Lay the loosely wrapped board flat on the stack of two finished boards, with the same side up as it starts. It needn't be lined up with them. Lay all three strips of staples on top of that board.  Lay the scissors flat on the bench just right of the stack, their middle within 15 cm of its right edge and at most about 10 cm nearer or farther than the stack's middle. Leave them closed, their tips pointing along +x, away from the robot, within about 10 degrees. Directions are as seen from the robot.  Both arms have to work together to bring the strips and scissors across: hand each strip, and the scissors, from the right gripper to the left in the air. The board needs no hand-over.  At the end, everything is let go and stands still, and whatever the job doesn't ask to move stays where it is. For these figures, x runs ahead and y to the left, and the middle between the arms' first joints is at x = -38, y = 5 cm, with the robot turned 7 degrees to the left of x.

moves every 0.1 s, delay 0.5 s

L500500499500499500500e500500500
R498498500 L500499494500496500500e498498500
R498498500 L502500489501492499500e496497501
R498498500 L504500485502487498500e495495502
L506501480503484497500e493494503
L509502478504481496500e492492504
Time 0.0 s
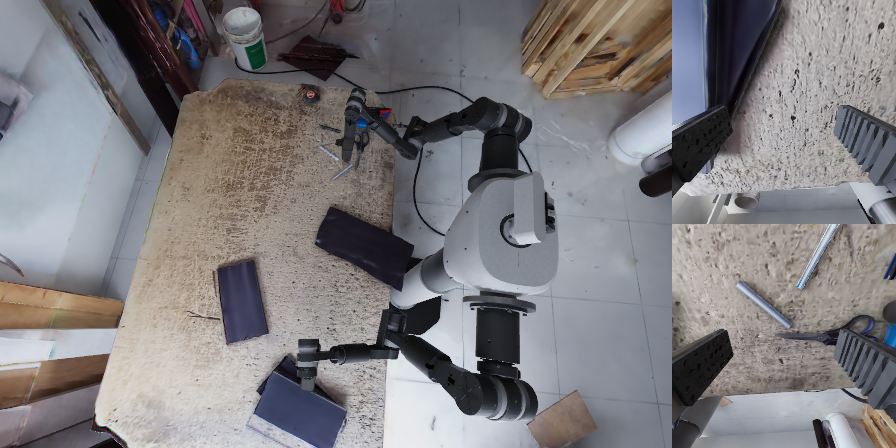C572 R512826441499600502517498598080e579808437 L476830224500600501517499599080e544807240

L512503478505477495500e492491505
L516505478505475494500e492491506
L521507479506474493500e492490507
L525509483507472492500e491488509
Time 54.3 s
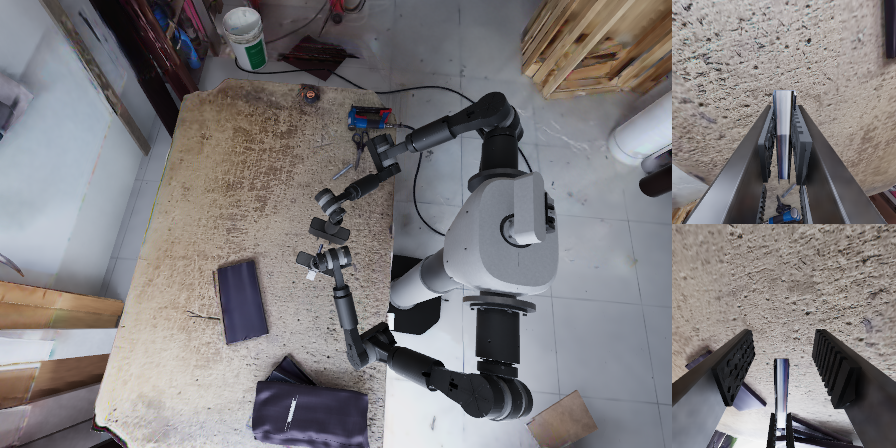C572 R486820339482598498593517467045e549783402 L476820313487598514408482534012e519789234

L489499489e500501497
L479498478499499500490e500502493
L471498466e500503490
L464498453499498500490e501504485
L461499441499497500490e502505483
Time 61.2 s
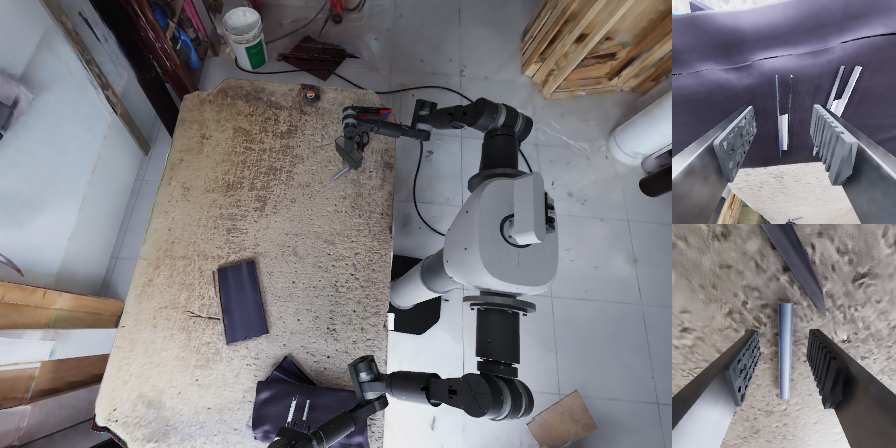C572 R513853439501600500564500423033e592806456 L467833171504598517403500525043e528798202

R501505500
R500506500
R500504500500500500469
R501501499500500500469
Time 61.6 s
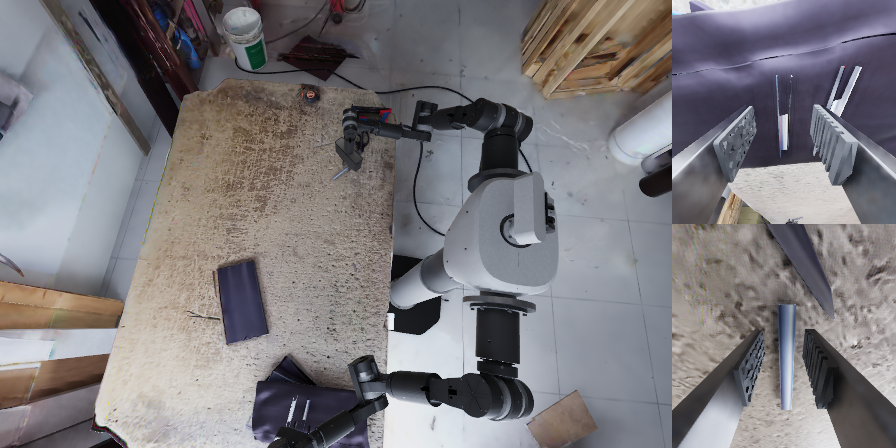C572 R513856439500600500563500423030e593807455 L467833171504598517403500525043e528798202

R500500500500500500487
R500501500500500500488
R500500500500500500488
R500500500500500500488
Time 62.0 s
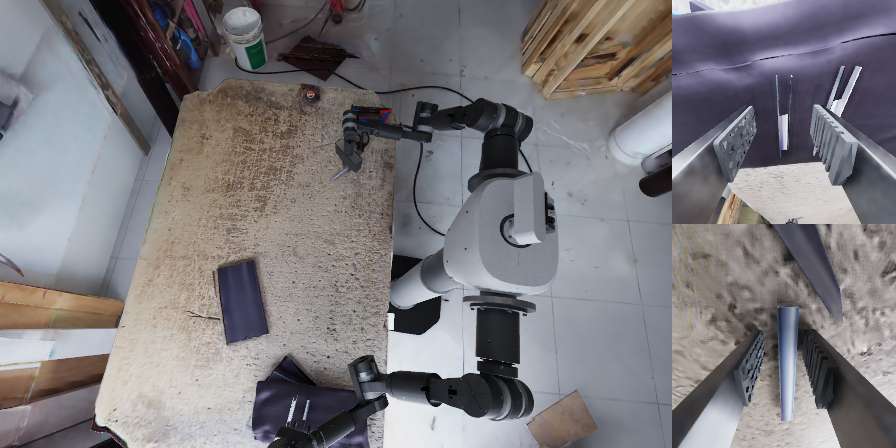C572 R513858439500600500563499423013e594808455 L467833171504598517403500525043e528798202

R500496500
R500491500
R500489500
R499488500
R499488501
R499489501
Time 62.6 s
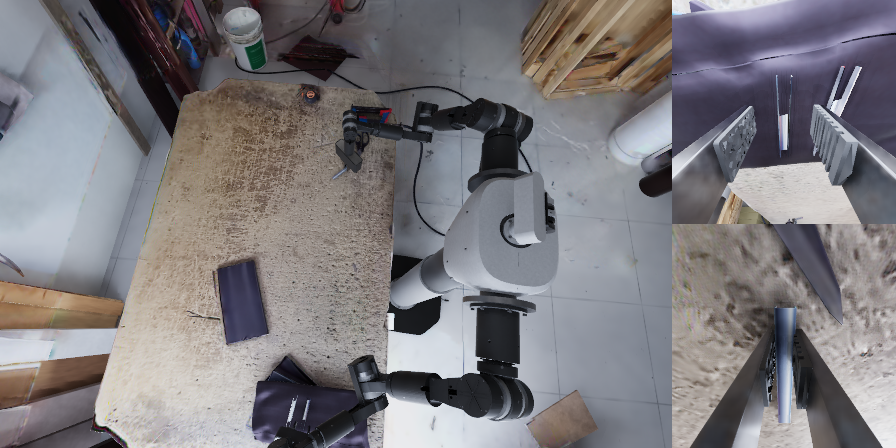C572 R513858439501600500563499423012e594807455 L467833171504598517403500525043e528798202

R499494501
R499498500e499497505
hold
hold
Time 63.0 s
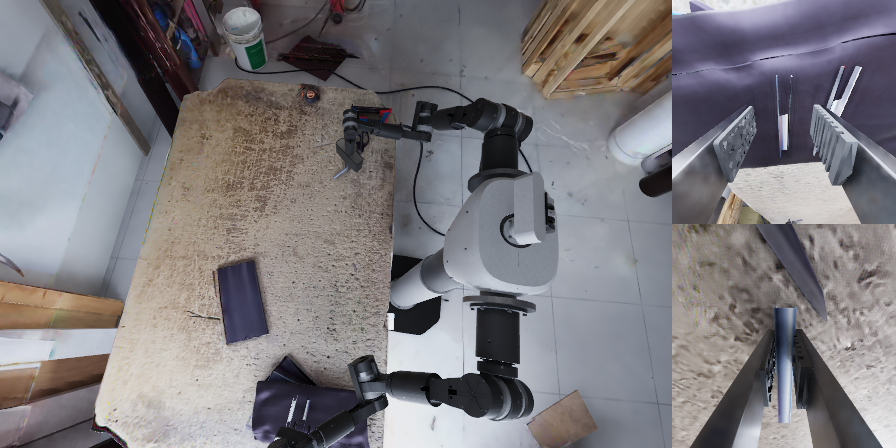C572 R514854438501600500564499423012e593807455 L467833171504598517403500525043e528798202

hold
hold
R495500489499499500490e494500495
R480500456496495501490e478500479
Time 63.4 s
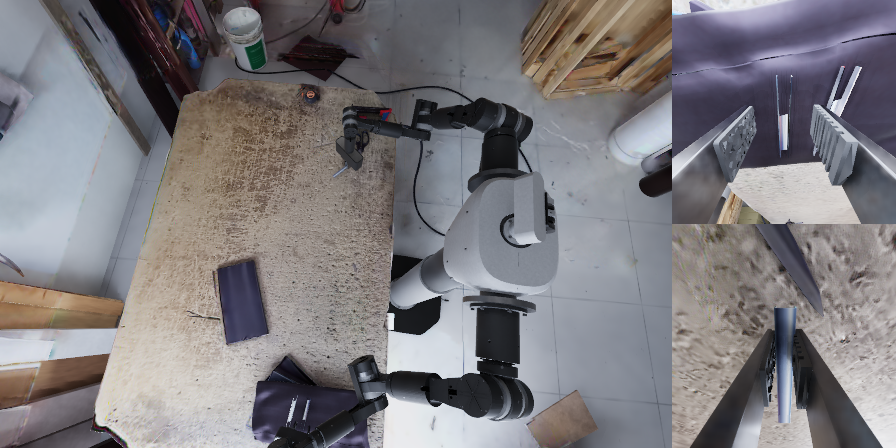C572 R513852438501600500564499423012e592806456 L467833171504598517403500525043e528798202

R462497414494490502490e458498458
R451487378494485503490e441490439
R450473356496481505490e434478427
R457459348499477508490e434467421
R467450356503476511490e442457422
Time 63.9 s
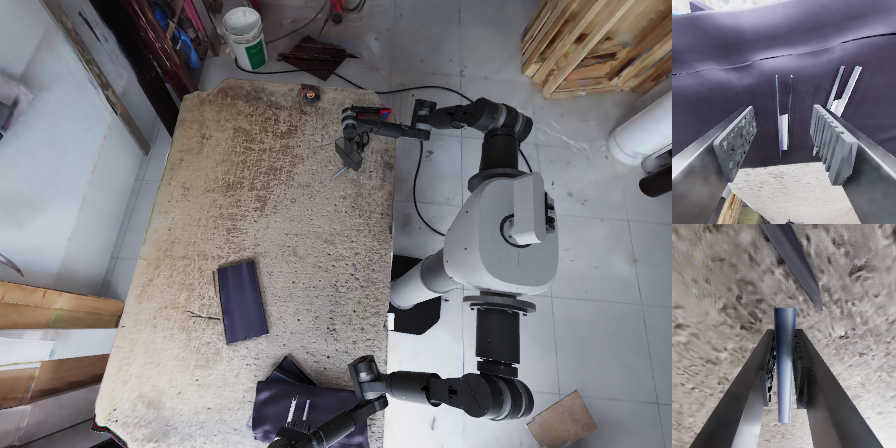C572 R510852431500600498566498425012e586805451 L467833171504598517403500525043e528798202

R479450376505479512490e454454429
R488457406506483511490e468459444
R494472444505490507490e482472465
R499487477502496503490e493488486
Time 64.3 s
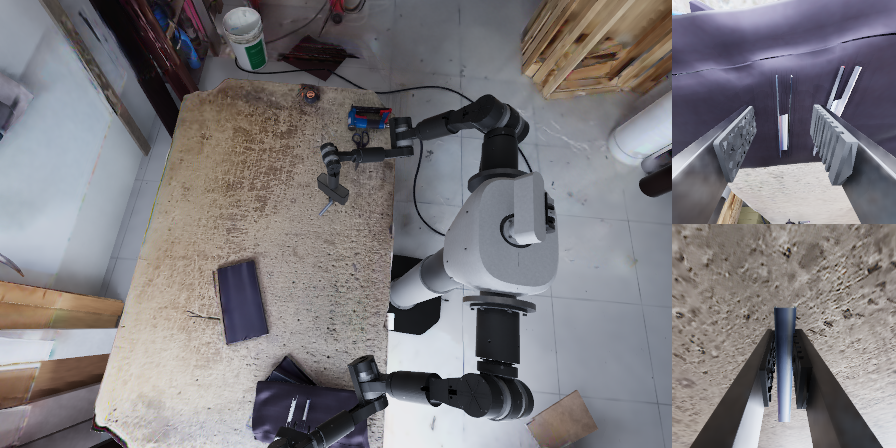C572 R490844376495600492583500445012e565797426 L467833171504598517403500525043e528798202

R500496495
hold
hold
hold
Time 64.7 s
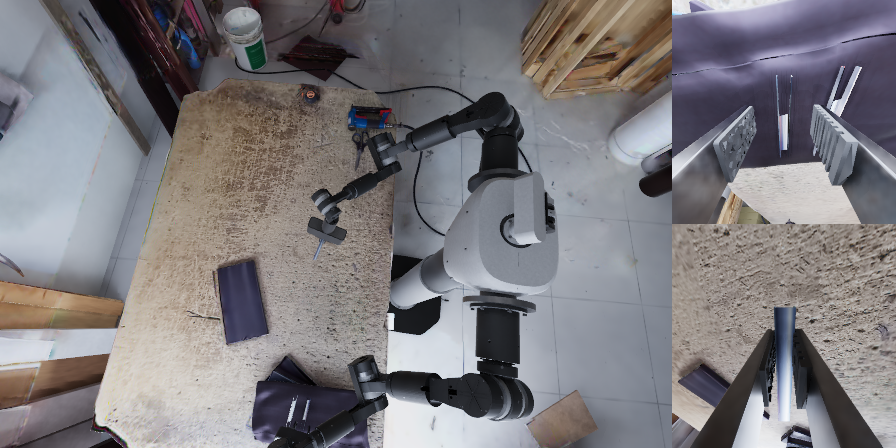C572 R484828337482598498593516466012e549784404 L467833171504598517403500525043e528798202

L498500502e500500500
L493499510499500500500e499500502
L486496521497501500500e498499506
L479495533497501501500e497499509
L475494545497501502500e496499512
L473493556496502502500e495499515
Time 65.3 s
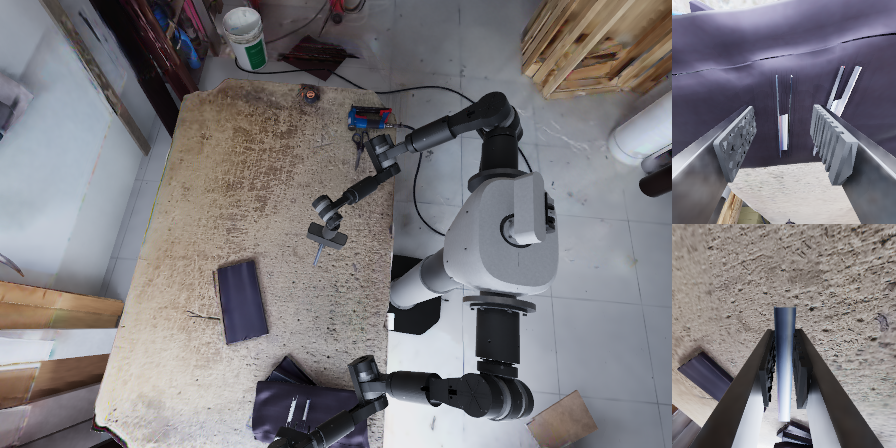C572 R484827336482598498593516467012e548781401 L467833171504598517403500525043e528797203

L472492567496502503500e495498517
L475490578497502504500e495498520
L480490588498503504500e494497522
L486490596498504504500e494496524
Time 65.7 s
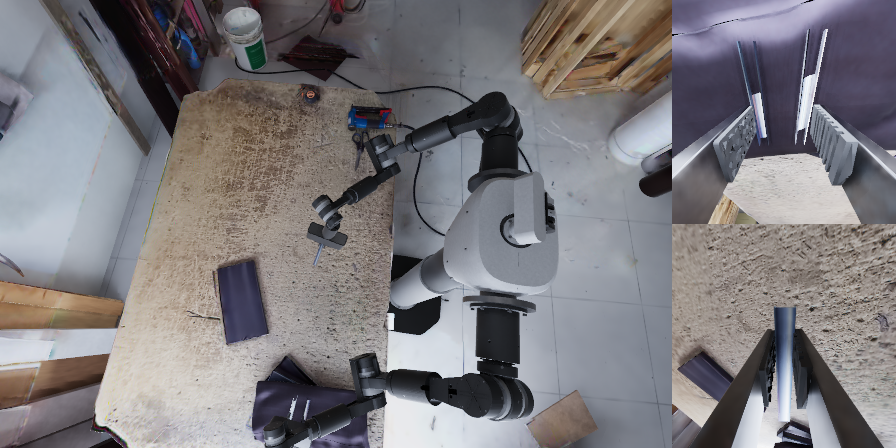C572 R484827336482598498593517467012e548781401 L459831184503599512403500524043e527797206

L495490602499504505500e495496525
L504490605500504505500e496496527
L514491604500503504500e496494528
L523491602501504503500e496494527
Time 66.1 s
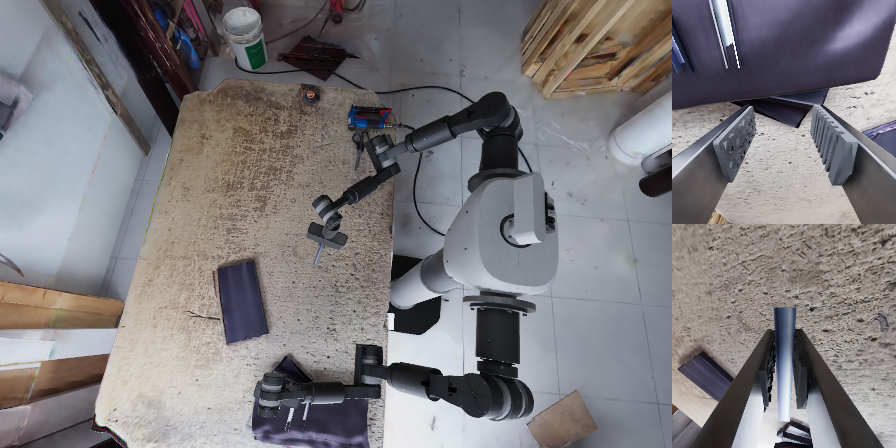C572 R484827336482598498593517467012e548781401 L448827216498600508403496525043e524796214

L531492596502504503500e498494527
L536493588502503503500e499495526
L540494578502504502500e500494524
L541496567502504502500e500495522
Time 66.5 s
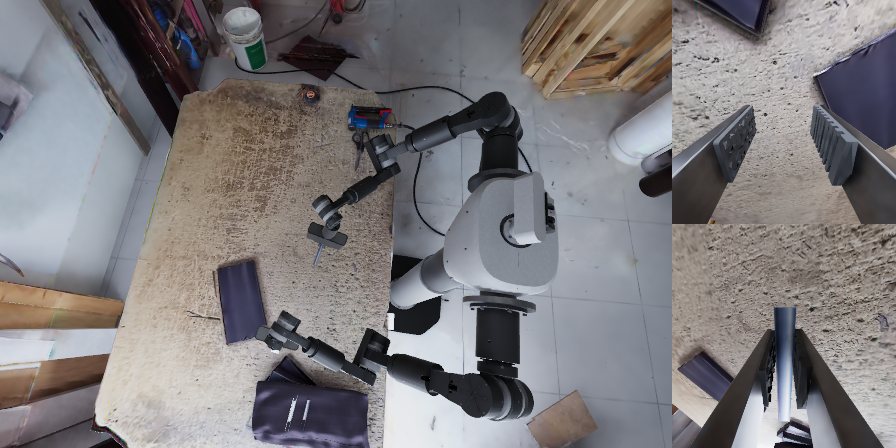C572 R484827336482598498593517467012e548781401 L449823261491599507404489527043e523794224

L538497555501503501500e501495519
L533498543501502500500e501495516
L525498531e501497511
L515499516500502501500e501499506
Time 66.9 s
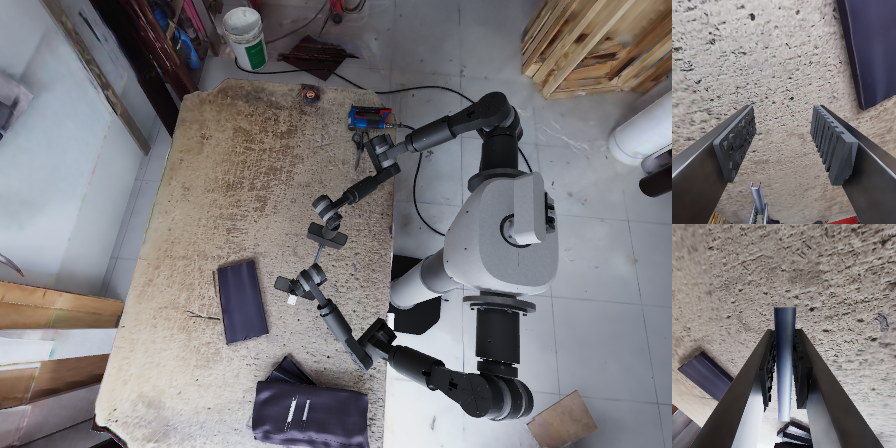C572 R484827336482598498593517467012e548781401 L464820298488599511406485531043e522792235

L505500506e501500502
hold
hold
hold
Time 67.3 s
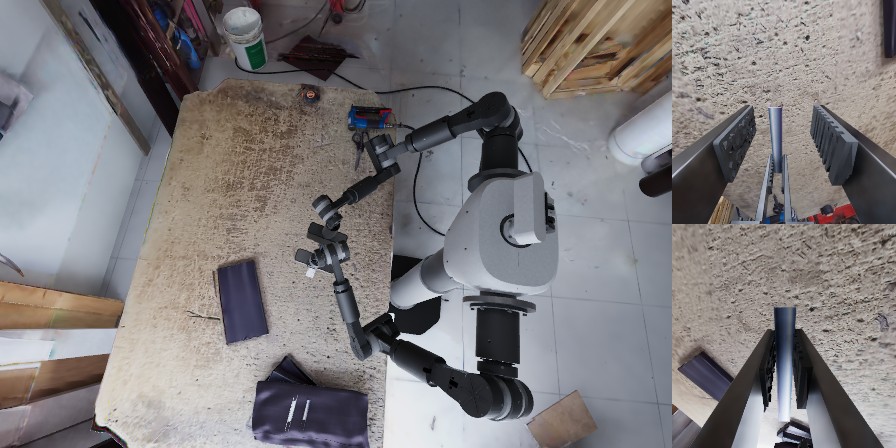C572 R484827336482598498593517467012e548781401 L478819317487598513407483532043e522790241

hold
L499505499500500500492
L497510498501500500492
L497513498500499500493
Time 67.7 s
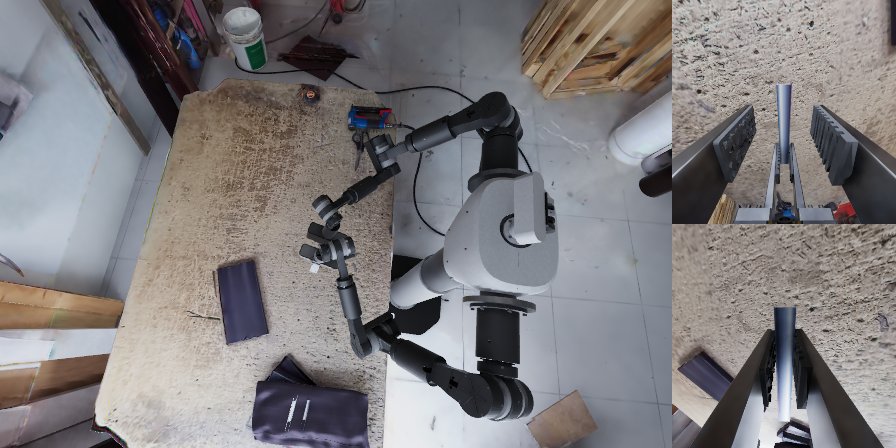C572 R484827336482598498593517467012e548781401 L479819319487598514407483534043e522790242

L498513498499499499495e496499492
L499508499e495497492
L498508498
Re504505496 L498508501
Re504505496 L499508501
R501501498 L500505500500500500468
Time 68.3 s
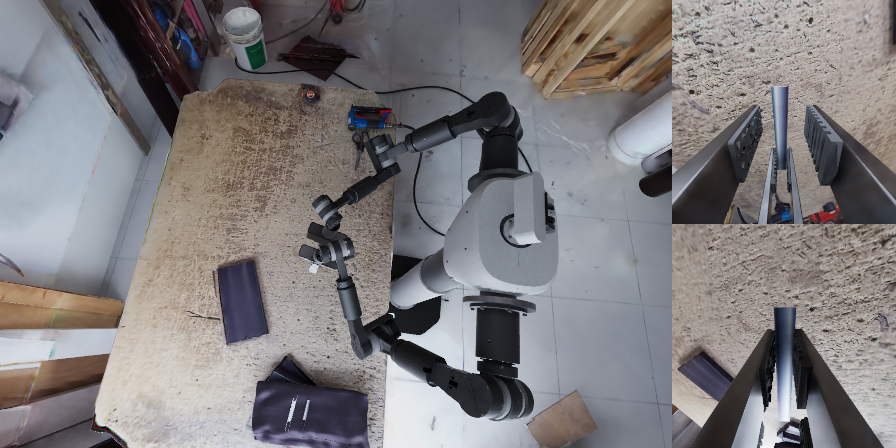C572 R484827336482598498593517467012e548781401 L479823320487598515407483533032e522790241

L500501499500500500468
L500501499500500500486
L500501500500500500488
L500500500500500500488
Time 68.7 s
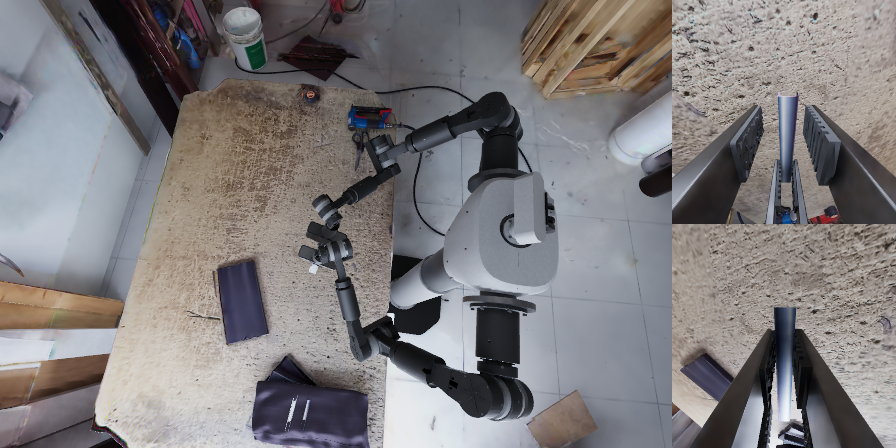C572 R483827337481598499593517467012e548782401 L477825320487598515407483533031e522790240

L500500500500500500488
R500500500499500500520
R500499500500500500520
R500499501500500500510
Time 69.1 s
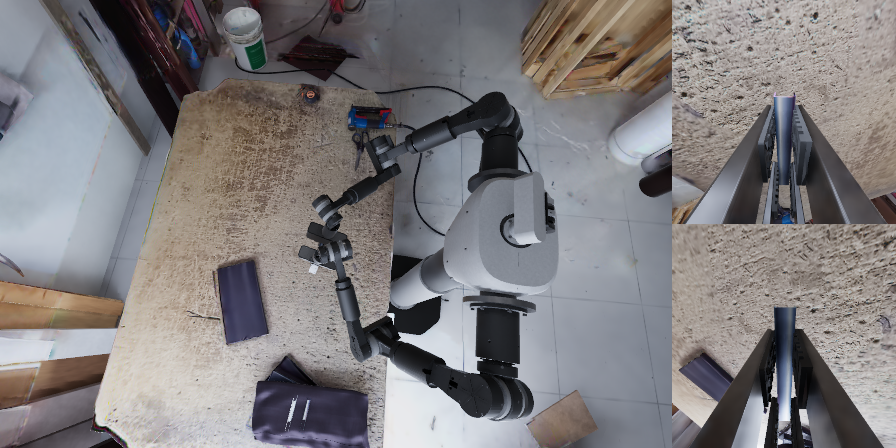C572 R483827336482598499593517467012e549782401 L478826320487598514407483533012e522791239

hold
R501496503500500500510 L500495498
R503491504500500500510 L500491496
R503489505500500500513 L500490496
R503489505500500500510 L500490496
R503489505500500500513 L500490496
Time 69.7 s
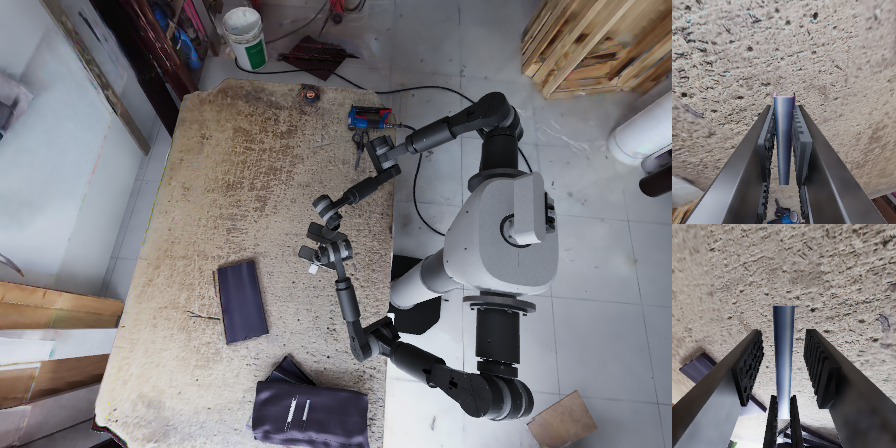C572 R483827336481598498593517467032e549782401 L477826320487598515407483533012e522791239

R503489505500500501510e502503500 L500489496
R501494503e503504498 L500493498
hold
Le497498496
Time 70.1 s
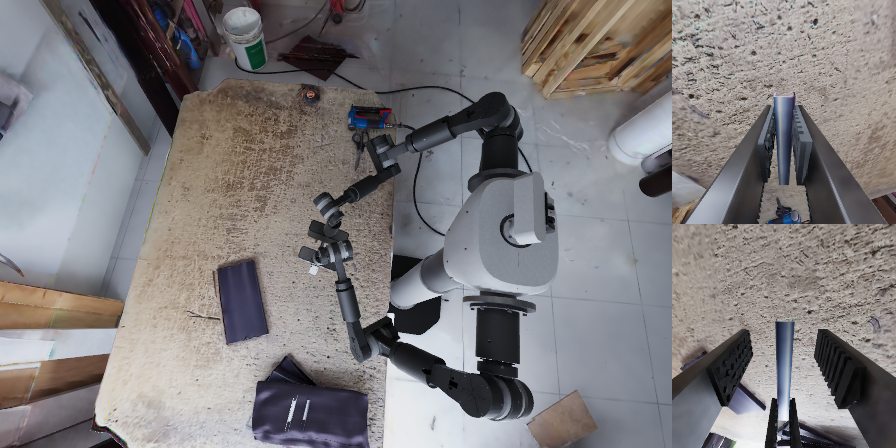C572 R485824338482598498593516467052e549782402 L478823318487598514407483534012e521790239

Le497498496
hold
hold
hold
